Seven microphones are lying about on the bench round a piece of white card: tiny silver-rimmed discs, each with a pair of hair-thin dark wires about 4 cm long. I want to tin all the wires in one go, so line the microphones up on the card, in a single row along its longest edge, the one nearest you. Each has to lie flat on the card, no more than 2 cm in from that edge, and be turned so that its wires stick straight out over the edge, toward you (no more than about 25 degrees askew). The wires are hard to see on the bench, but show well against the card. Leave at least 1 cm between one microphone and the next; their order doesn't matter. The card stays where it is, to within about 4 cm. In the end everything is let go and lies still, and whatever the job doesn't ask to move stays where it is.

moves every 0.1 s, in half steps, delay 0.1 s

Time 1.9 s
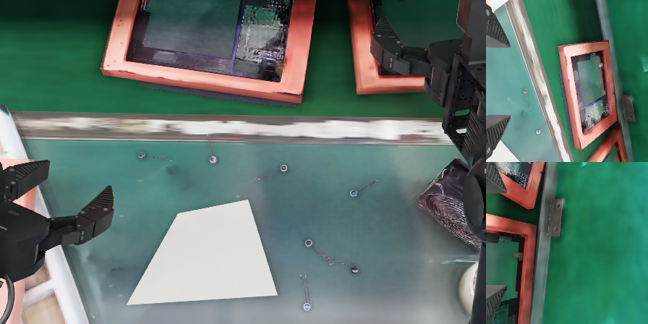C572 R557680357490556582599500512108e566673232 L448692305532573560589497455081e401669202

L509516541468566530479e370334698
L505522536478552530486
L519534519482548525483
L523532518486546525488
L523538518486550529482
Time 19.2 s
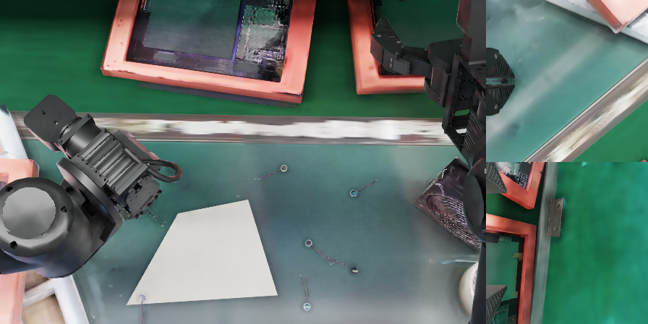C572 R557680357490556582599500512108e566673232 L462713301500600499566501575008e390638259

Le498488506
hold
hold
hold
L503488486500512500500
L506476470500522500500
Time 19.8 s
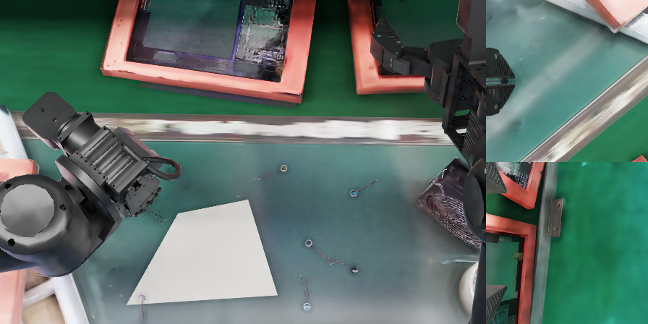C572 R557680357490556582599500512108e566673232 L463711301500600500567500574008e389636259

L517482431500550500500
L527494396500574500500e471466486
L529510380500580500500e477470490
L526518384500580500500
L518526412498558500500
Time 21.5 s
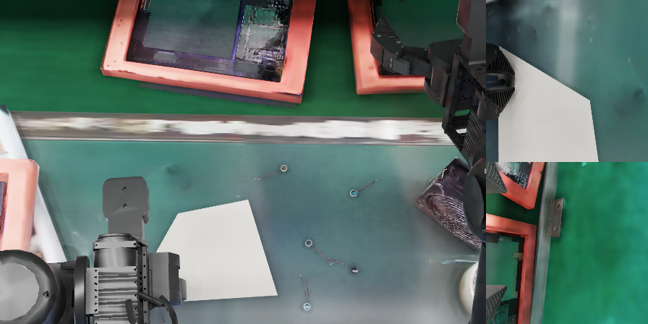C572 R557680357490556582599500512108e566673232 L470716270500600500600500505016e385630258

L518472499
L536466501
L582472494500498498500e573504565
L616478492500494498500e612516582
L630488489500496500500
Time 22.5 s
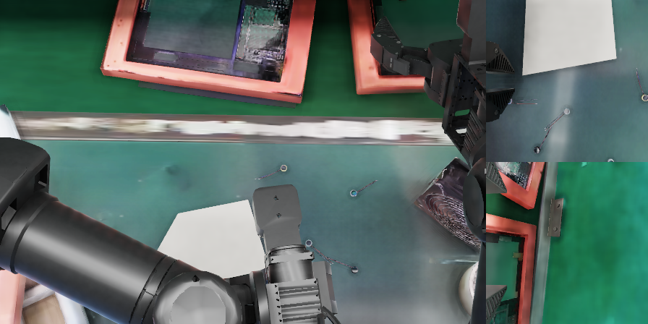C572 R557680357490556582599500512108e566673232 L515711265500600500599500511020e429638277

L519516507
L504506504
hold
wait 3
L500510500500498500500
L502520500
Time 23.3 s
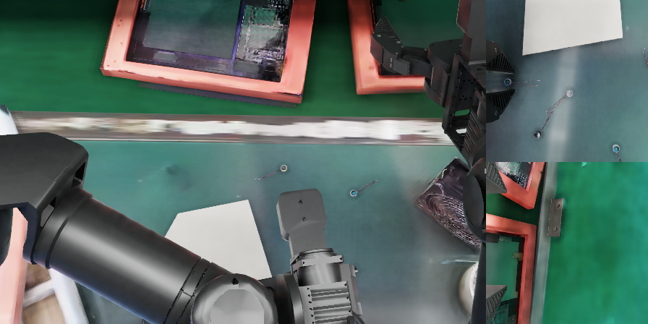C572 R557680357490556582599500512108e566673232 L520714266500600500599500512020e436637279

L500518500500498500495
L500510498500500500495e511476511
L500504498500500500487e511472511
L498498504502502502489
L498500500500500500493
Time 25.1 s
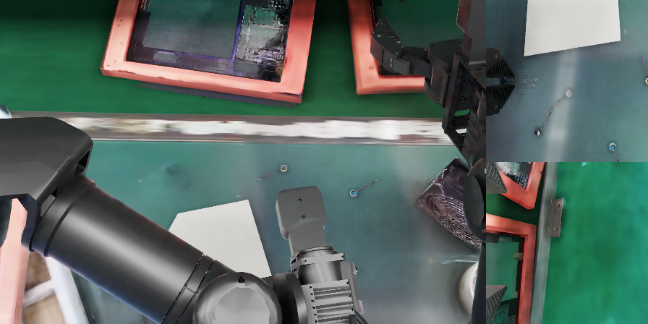C572 R557680357490556582599500512108e566673232 L520712265500600500599500510008e436630281

L475478508505558480500
L463492509508584469500
L445500512516594473500
L441500512522598474500
L441502512525596480500e430458481
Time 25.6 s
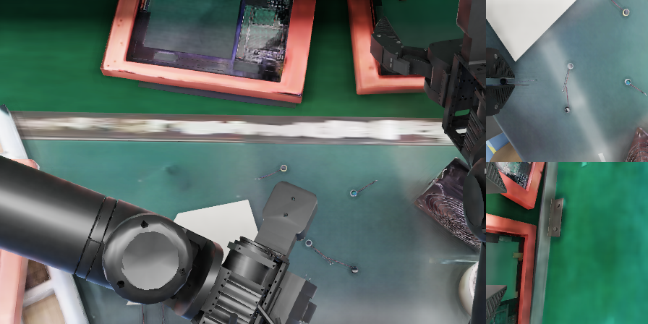C572 R557680357490556582599500512108e566673232 L512708265527596499575479437008e414617280

L441502516529592484500e444476478
L449498512531590488500
L451496510534590494500
L450496506534592502500
L446498504535592508500e485470493
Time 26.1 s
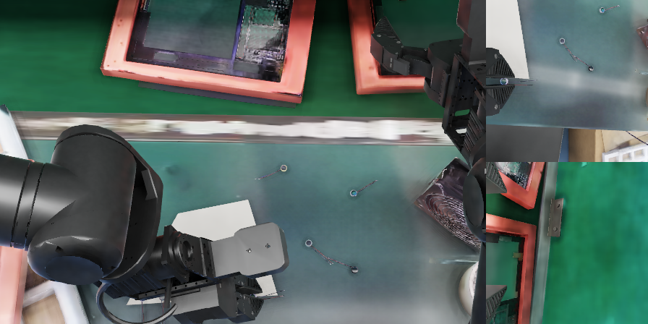C572 R557680357490556582599500512108e566673232 L500709268536593499504498400008e404608277

L448498502531594514500e496464496
L446500498529598518500
L444500500528602524500
L436504503524600530500
L438514508518596533500
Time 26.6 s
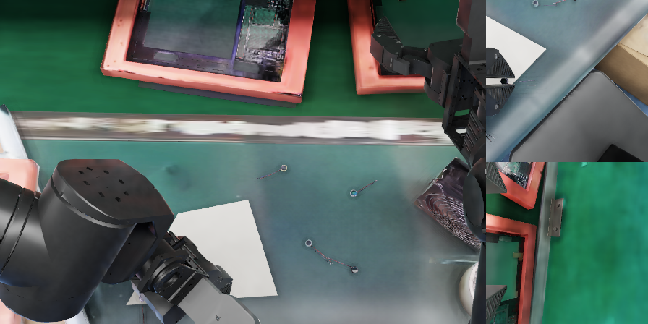C572 R557680357490556582599500512108e566673232 L488708268522598498423516438008e408595278

L441522514512592533500e571456513
L457526513508564524500e549490511
L475526510503536514500
L488524503501516508500
L494522504
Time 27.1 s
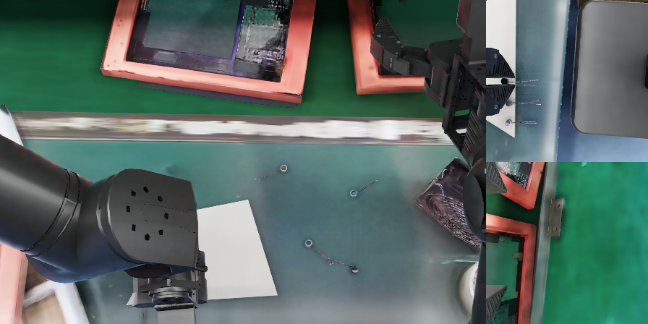C572 R557680357490556582599500512108e566673232 L478714270500600500400500495008e422587281

L498514502500498500509e488526503
L498506502500498500509e482524501
L502502502500498500507
L504500504
L502500504
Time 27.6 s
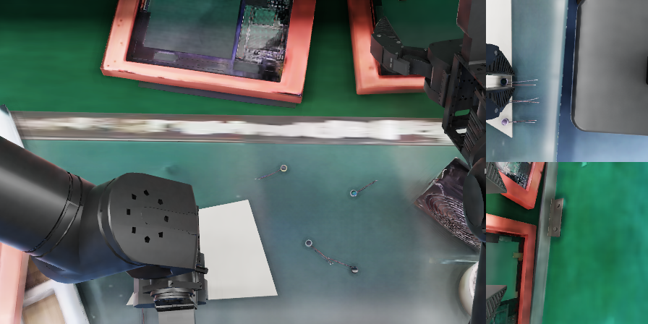C572 R557680357490556582599500512108e566673232 L477716270500600499400500495015e421590281

hold
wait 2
L500490502
L500482500
L516472505500492500500
L531466510500484500500
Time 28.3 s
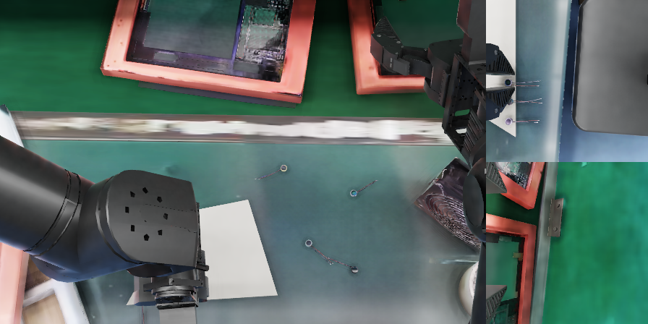C572 R557680357490556582599500512108e566673232 L478713270499600499400499492016e422590282

L572472531502466498500e515526509
L603480545502448498500e537552519
L623490543500440496500
L627496543500440498500
L624510545500440498505
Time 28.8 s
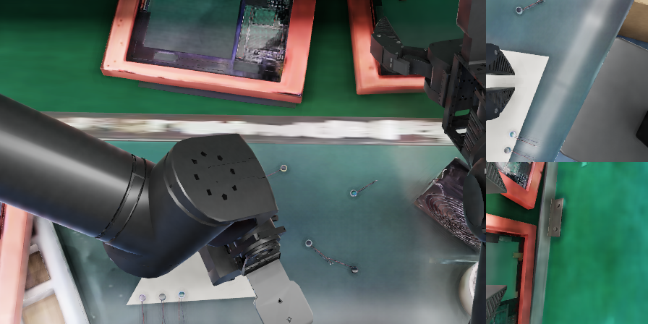C572 R557680357490556582599500512108e566673232 L502709280499600500415499448016e432600284

L619522543500440498505e586598502
L584526530500458498500e562588496
L557528510498474498500
L525516506500488500500
L508504501
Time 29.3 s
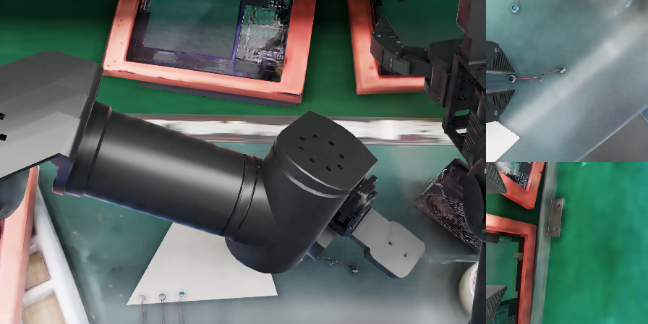C572 R557680357490556582599500512108e566673232 L521714287499600500436500424020e447614284

hold
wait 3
L502508500
L502518498
L502516496498500500495
L500510498500500500495
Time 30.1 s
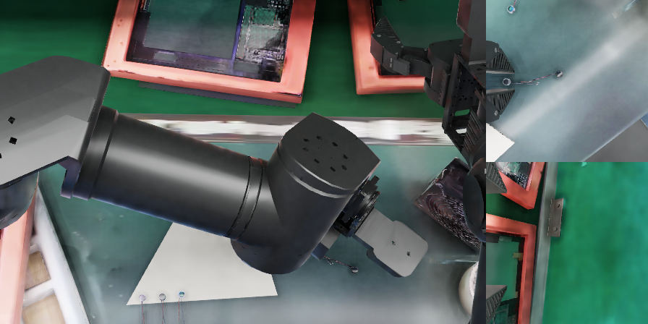C572 R557680357490556582599500512108e566673232 L522716287500600500436500423020e448616284

L500504500500500500487e494518498
L498502498500502500489e494518498
L500502494498500500493
hold
hold
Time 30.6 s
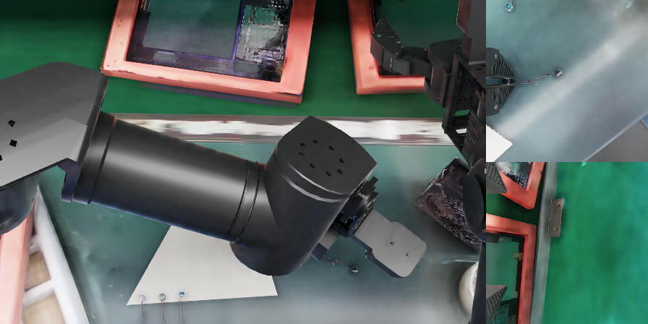C572 R557680357490556582599500512108e566673232 L522717287500600499436500423008e447618284

hold
L500480502
L500460500
L502468504
L502488504
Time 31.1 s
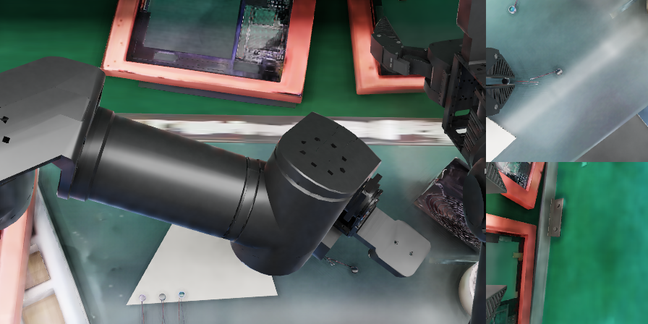C572 R557680357490556582599500512108e566673232 L522712287500600500436500423008e447616284

hold
hold
L485488493500508500500
L473474488500518500500
L442480478502538500500
L415494466502554500500
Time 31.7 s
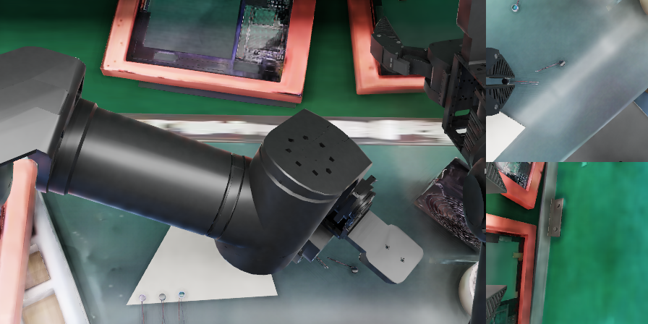C572 R557680357490556582599500512108e566673232 L516708285501600500426501433008e440611284

L397502455500560502500e404470497
L394500453500564502500e405472489
L398512451498562502500
L399522457498560502500
L426526469500540502500
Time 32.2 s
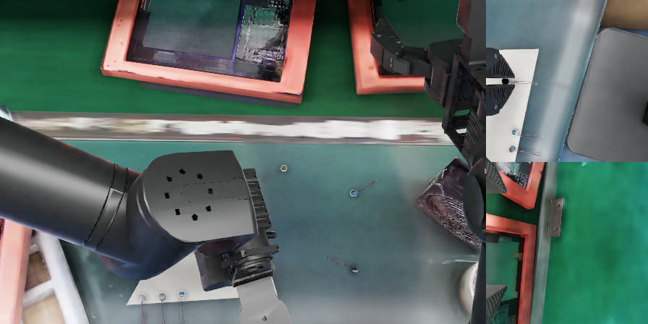C572 R557680357490556582599500512108e566673232 L491711273501600500401501485008e421604283

L450524480500524502500
L479522489500512500500
L492520499
L500514500500500500509
L500508500500500500509
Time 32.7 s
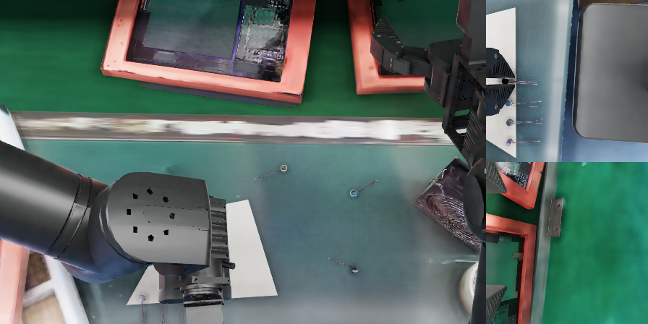C572 R557680357490556582599500512108e566673232 L485715271500600500400500495008e417602282

L500504502500500500507
hold
hold
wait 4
R489500491494488498486 L500490500
R479500481488476497486 L500482500
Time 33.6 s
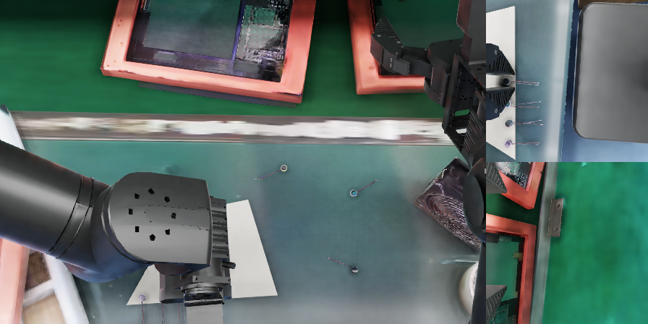C572 R556681356488557581599500514107e569671234 L485716271500600500400500495016e416602282

R461496461475450490473 L486452501500500500508
R440498442465424484479 L472428502500500500508
R448524440464416473473 L440418506502500498513
R447558436465416464481 L410418504502500498509
R443578430471414458474 L394420506502500500513
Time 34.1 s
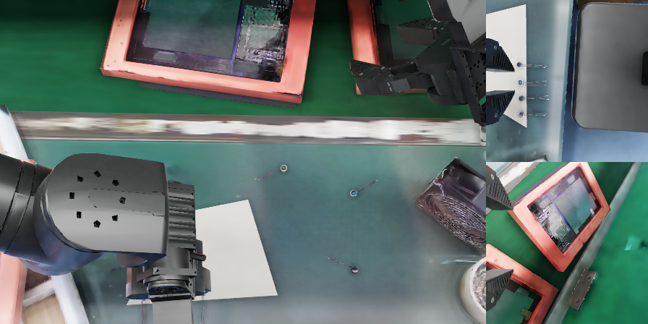C572 R540685342457578545573501568073e593654246 L475702271500600499400500495026e404594276

R443574432477412454481e528370582 L396420506502500500509
R443576430484410449473e484396585 L426450505502500500506e416500426
R441576430490406447481e450422584 L458480505e451516455
R437570430498408446473 L484494499
R437558436504414450481 L496496500
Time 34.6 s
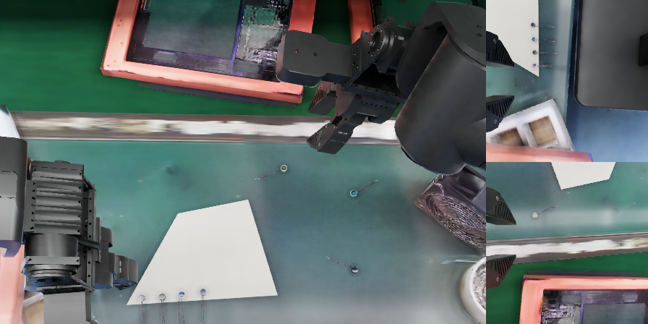C572 R521706322482598499492499600033e595628266 L456689272500600500400500495037e383590259

R455540453506438466488
R472528472507462479495
R489512491503484492500
R494504494
hold
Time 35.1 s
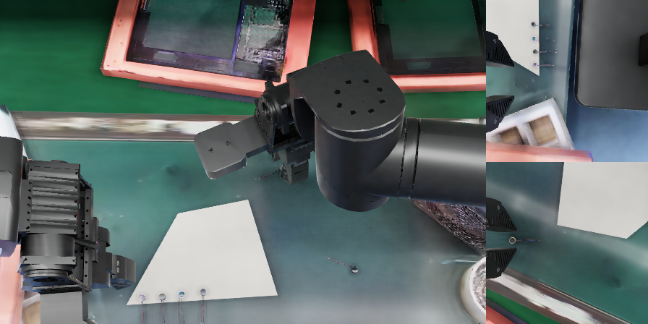C572 R514712315500600500461500592021e584624274 L455689272500600500400500495037e382590258

hold
hold
R500508500
R498518500
R498524498
R498524496
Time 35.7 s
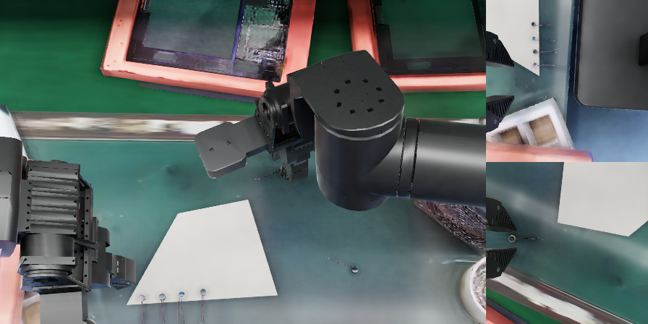C572 R514714315500600500462500592021e584625273 L455689272500600500400500495037e382590258

R500516496500500500494
R498510496500500500494
R498504498500500500487
R500502498500500500489
R500502498500500500493
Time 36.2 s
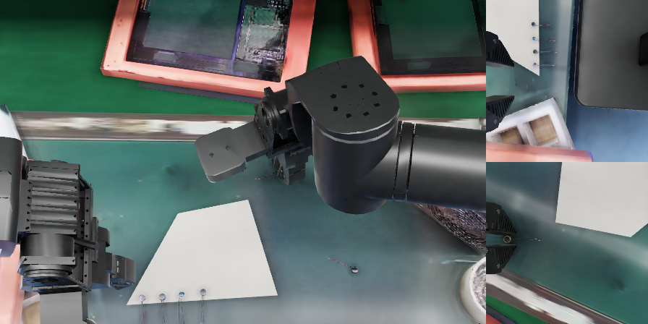C572 R514717315499600500462500592008e583626273 L455689272500600500400500495037e382590258

hold
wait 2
R500482500
R500462500
R498466504
R498484506
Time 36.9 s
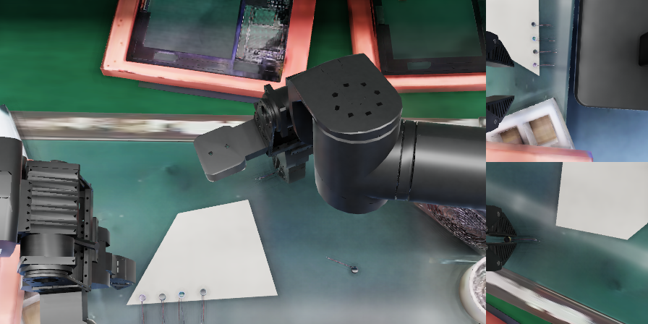C572 R514712315500600500462500592008e584624273 L455689272500600500400500495037e382590258

hold
hold
R499484484500486500500
R496470468500474500500
R489478435500446500500
R485492405500420500500
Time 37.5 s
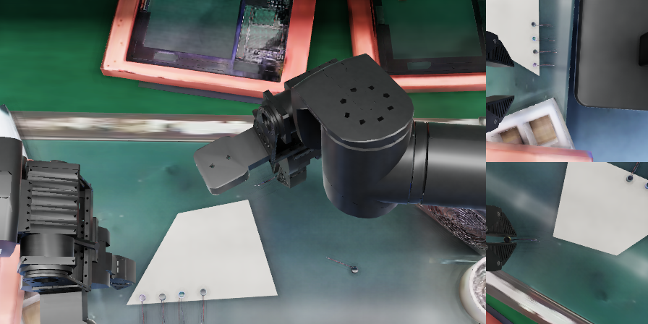C572 R512709310499600500448500585008e587621273 L455689272500600500400500495037e382590258

R486502385500410498500
R486500385502408498500
R486512385500408498500
R486524389500412498500
R488526421500438500500
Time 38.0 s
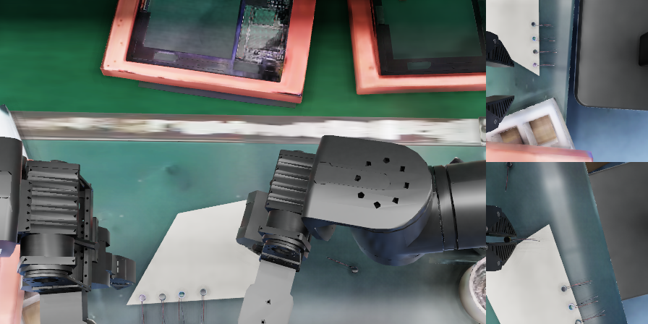C572 R508710281500600500402500520008e591615272 L455689272500600500400500495037e382590258

R492524448498462500500
R499522480500482500500
R500522496
R500514500500500500509
R500508498500500500509
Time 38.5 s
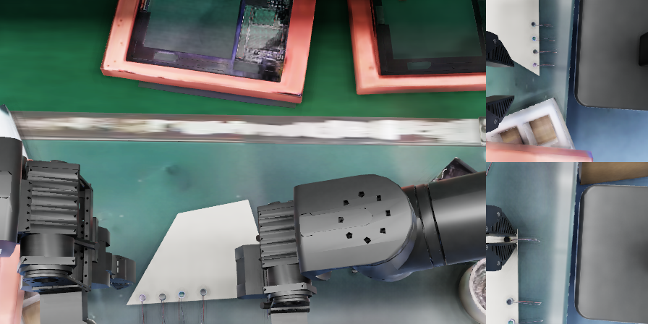C572 R507716272500600500400500495009e588616274 L455689272500600500400500495037e382590258

R498504500500500500507
hold
hold
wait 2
R500492500
R500482500
